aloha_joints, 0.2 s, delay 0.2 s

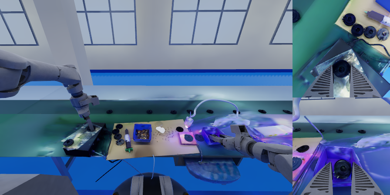R joints -104 -25 23 -115 19 -45 20, 303 -413 38, 82 9 -56, 10 -100 -1, 61. L joints -14 42 127 -56 -49 40 -58, 349 390 76, 4 -6 -100, -79 -61 0, 51. Base. Camera -243 25 602, 89 0 -46, 0 -100 0
[-0.250, 0.725, 2.212, -0.979, -0.851, 0.690, -1.012, 0.42, -1.810, -0.430, 0.394, -2.005, 0.340, -0.792, 0.341, 0.51, 0.000, 0.000, 0.000]

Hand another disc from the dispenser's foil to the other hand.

[-0.257, 0.735, 2.213, -1.002, -0.854, 0.694, -1.001, 0.25, -1.810, -0.430, 0.391, -2.008, 0.337, -0.792, 0.339, 0.58, 0.000, 0.000, 0.000]
